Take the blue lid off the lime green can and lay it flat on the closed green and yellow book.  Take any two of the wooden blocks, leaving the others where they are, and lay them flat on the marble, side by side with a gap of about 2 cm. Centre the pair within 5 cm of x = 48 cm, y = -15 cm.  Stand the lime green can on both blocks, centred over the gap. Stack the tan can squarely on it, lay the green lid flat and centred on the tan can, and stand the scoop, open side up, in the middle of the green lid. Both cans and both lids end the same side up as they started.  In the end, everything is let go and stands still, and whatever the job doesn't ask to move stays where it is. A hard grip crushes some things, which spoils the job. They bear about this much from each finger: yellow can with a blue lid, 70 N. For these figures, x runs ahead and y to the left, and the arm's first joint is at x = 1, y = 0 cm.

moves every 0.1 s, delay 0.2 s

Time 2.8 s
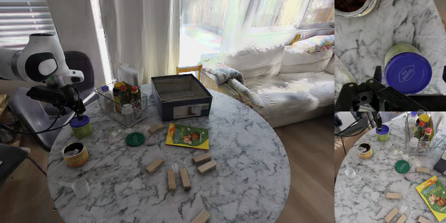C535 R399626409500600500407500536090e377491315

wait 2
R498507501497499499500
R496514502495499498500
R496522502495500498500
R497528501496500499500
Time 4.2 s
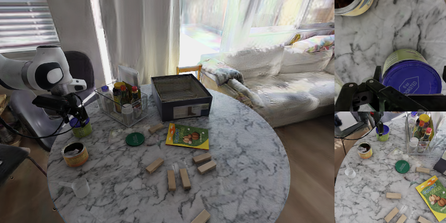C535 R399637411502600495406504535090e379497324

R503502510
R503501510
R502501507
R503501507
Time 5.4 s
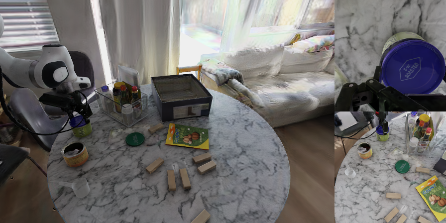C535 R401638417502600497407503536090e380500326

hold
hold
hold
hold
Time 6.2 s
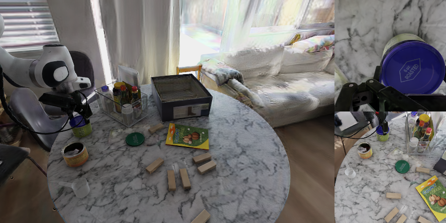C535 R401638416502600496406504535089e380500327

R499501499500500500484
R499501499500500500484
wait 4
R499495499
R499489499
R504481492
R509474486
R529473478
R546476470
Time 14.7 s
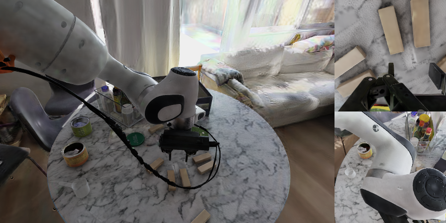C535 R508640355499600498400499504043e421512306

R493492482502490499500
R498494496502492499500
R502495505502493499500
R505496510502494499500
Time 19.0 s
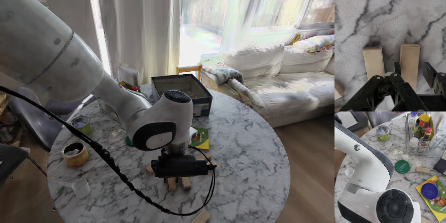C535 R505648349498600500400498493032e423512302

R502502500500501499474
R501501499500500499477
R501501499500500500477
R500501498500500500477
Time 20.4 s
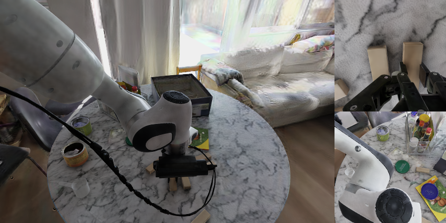C535 R507648348501600500400501495024e422511302

R435464478501522501490
R421467485501524501490
R414479498501525500490
R412488506501525500490
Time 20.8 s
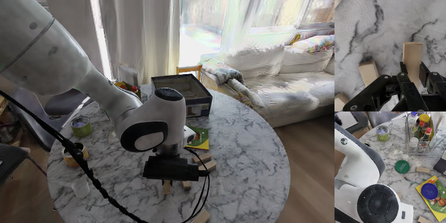C535 R494641342500600499401500517024e414502300

R425498512501522500490
R438505514501520500490
R459505510502515500490
R473504507502510500490
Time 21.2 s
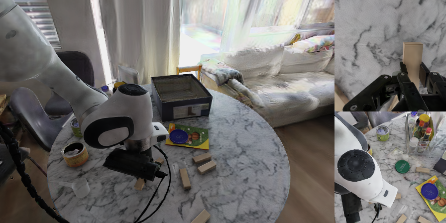C535 R476643347500600498407500536024e407497301

R485498501501506500490
R492495498501504500490
R495494498
R495494498
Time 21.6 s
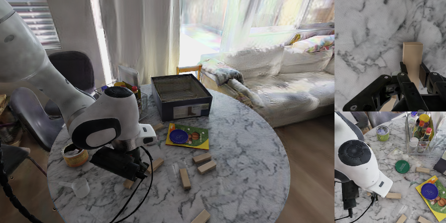C535 R471646349500600499409500542024e405496303

R494494498
R494494499
R494494499
R495493499
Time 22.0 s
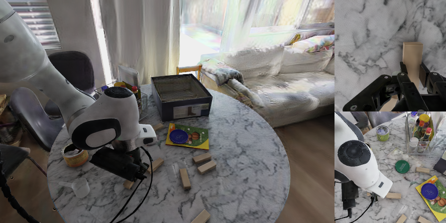C535 R471646349500600499410500544024e405496303

R496493499
R497495499
R498497499
hold
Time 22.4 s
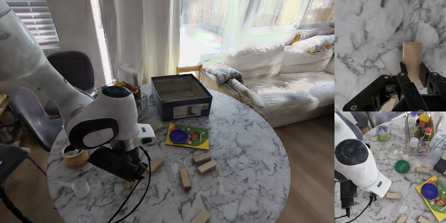C535 R470644349500600500410500544024e404495303

hold
hold
hold
hold
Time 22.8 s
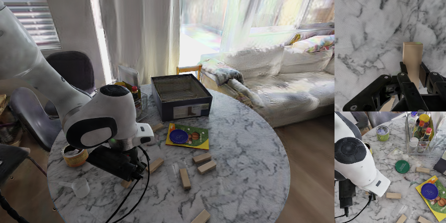C535 R469644348500600500410500544024e403495303

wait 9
R502505502
R503509503
R503511503
R504511503
R505510503
R506508504
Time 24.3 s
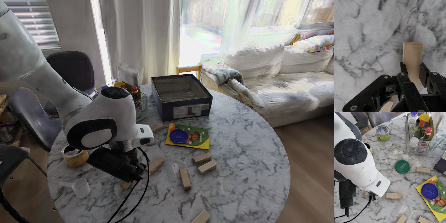C535 R468646348499600499410499544024e404495303

R506505504
R506503504
R505501503501500498514
R505501503501500498510
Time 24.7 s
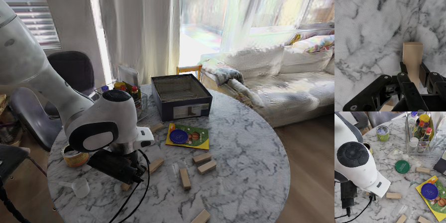C535 R468648348498600499410499544024e405497304

R504501502501500499510
R502501501
hold
hold
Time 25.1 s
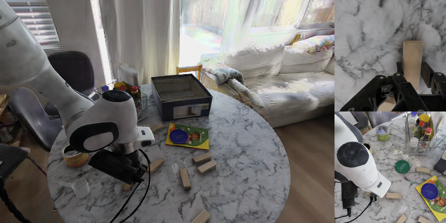C535 R470648349500600500410500544034e406497304

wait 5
R500494500
R500488500
R506478505500503500500
R512469509499506500500
R526465520499513501500
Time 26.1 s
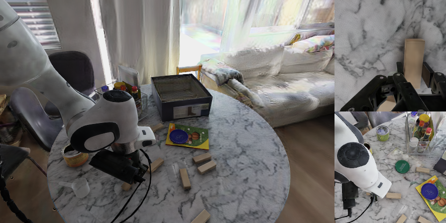C535 R472646350501600501410500544034e405497304

R538466529498520502500
R543475532498521502500
R543487533498521502500
R533501526497516502517
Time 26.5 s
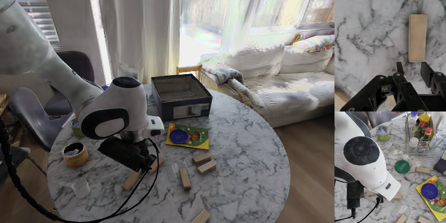C535 R481637357501600502417500556034e406498305

R524510519496512502517
R513512511496508502514
R506508505496505502500
R501503502497504502500
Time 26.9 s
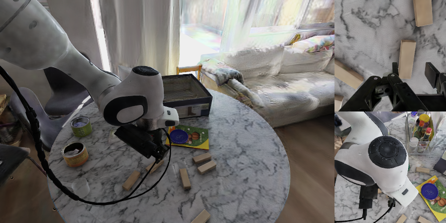C535 R490637364501600503424499565051e409502308

R499499500497503502500
R498497499497503502500
R497497498497503501500
R497498499497502501500
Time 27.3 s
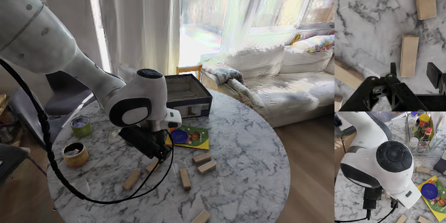C535 R491639365500600502425499566051e411504309

R497499499
R498499499
hold
R501500498
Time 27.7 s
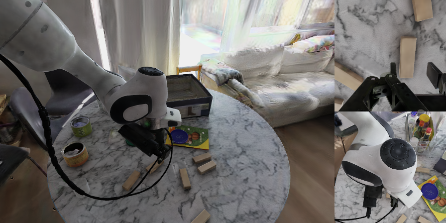C535 R490638365499600500427500568051e410504310

R501500498
hold
hold
hold
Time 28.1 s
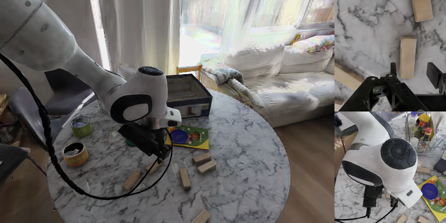C535 R490638365499600500427500568051e410504310

R500507500
R500514501500501500500
R500521501
R501525502
R503524503
R505521505
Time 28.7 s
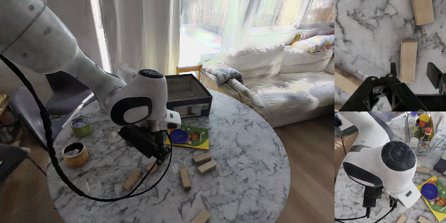C535 R489642364498600498427500568051e411506311

R506517506502500497500
R506513507502500497500
R506509507502500498500
R505507506502500498500
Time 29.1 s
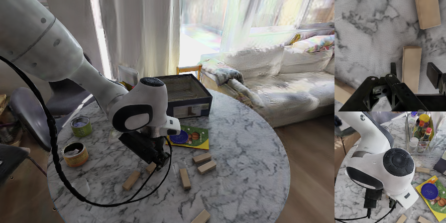C535 R489647363498600498427500568051e413508313

R505505506502500498500
R504504506502500498500
R504503506502500498500
R504503505503500498500
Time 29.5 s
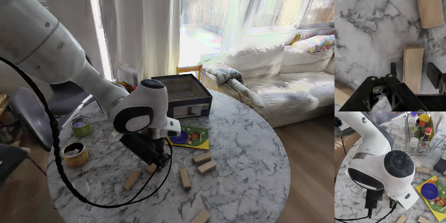C535 R489648364498600498427500568051e413509313

R503503505502500498460
R502503505502500498460
R501502503502501499460
R500501502501501499463
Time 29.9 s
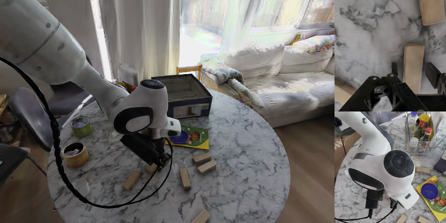C535 R490648365499600499427500568038e414509313

R500500500501501500473
R499500499501500500477
R499500499501500500477
R499500499500500500477
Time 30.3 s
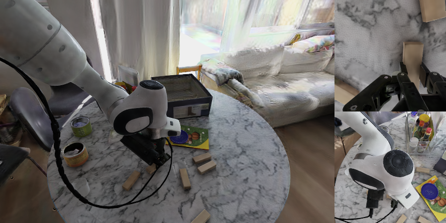C535 R491648365500600499427500568024e414510313

R498500498
R498500498
R498500498
R498500498
R498495498
R498490499
R497479498500499501490
R495468498500497501490
R482457493500493501490
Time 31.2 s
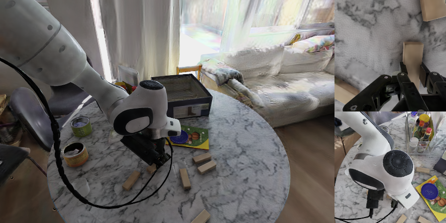C535 R491648365500600500427500568024e413509313

R468451487499489501490
R450462479499486502490
R438474473498484502490
R433492469498483502490
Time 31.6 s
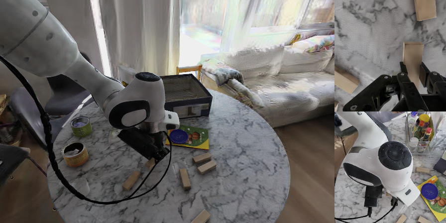C535 R485639365501600501422500563024e408502309

R434505469498482500490
R444512473499484499490
R453513477499486499490
R468509483500489499490
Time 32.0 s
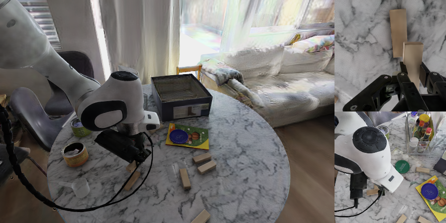C535 R468641358499600500415499552024e403496306

R479504488500492498490
R490497493500494498490
R496493496500496498490
R500490498500496499490
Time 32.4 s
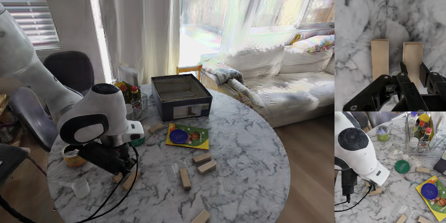C535 R459646354499600500411499546024e401494305

R501490499500497499490
R501490499500497499490
R501491498499497499490
R501492498
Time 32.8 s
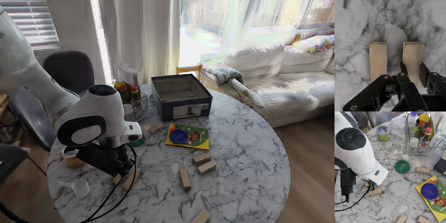C535 R459646354499600500411499545024e400494305

R500494498
R499497497
R499499497
R499500497
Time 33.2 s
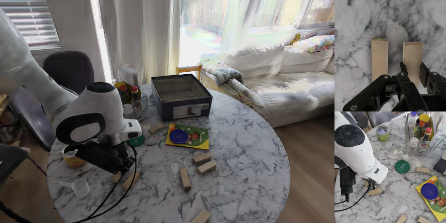C535 R459644354500600500410500543024e399493304

hold
hold
hold
hold
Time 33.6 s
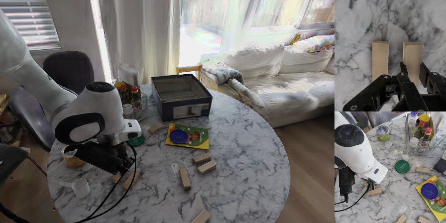C535 R459644353500600499410500543024e399493304

R501500502
R501500502
R502500502
R502500501
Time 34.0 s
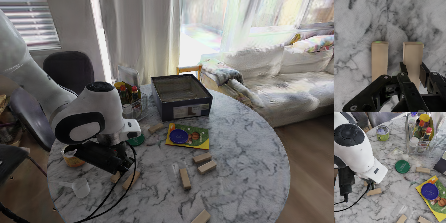C535 R459644353500600499410500543024e399493304

R502500501
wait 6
R502506502501502500490
R504510503501505500490
R504512503501505500490
R504514503501504500490
R503514504501503500490
R503513504
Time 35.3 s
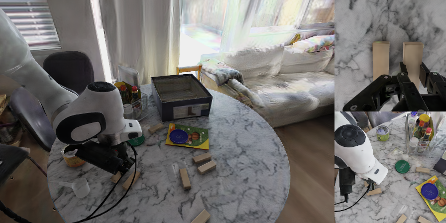C535 R459645353499600499411500545024e400494304

R504511505
R504509505502502499490
R504507505502502499514
R503506505502502499510
